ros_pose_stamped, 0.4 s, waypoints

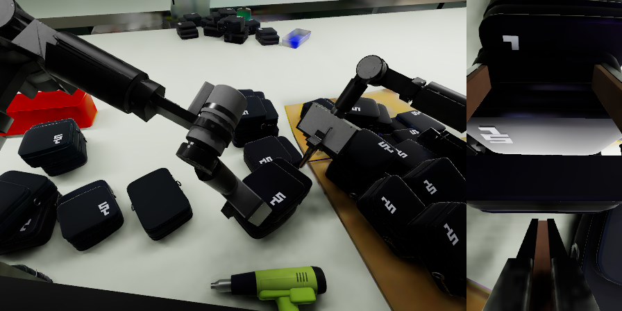R 585 -149 110, -31 37 -88, 67 74 8, 0. L 423 -4 123, 32 -29 -90, 67 74 0, 61. Base. Head 6 47. Camera 132 8 612, 68 8 -73, 11 -99 0
right_pose: {position: {x: 0.5855, y: -0.1488, z: 0.1103}, orientation: {x: -0.342, y: -0.907, z: -0.123, w: 0.215}}
right_gripper: {position: 0.0000}
left_pose: {position: {x: 0.4234, y: -0.0038, z: 0.1230}, orientation: {x: 0.350, y: 0.910, z: -0.078, w: 0.208}}
left_gripper: {position: 0.0613}
base: {forward: 0.0000, left: 0.0000, turn_left: 0.000}
head: {pan: 0.105, tilt: 0.820}

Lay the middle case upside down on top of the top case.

right_pose: {position: {x: 0.5852, y: -0.1483, z: 0.1050}, orientation: {x: -0.341, y: -0.907, z: -0.122, w: 0.216}}
left_pose: {position: {x: 0.4234, y: -0.0047, z: 0.1181}, orientation: {x: 0.350, y: 0.910, z: -0.080, w: 0.207}}
left_gripper: {position: 0.0609}
